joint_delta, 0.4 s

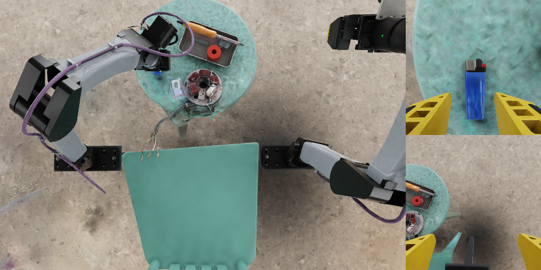R joints -12 76 98 -84 -6 -12, 271 -369 323, 48 1 -88, 2 -100 0, 93. L joints -39 111 69 -38 -10 -37, 313 113 26, 24 2 -97, -1 -100 -2, 48. Camera 12 -22 854, 7 -2 -100, -1 -100 2

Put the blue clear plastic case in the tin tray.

L500513490529500499499
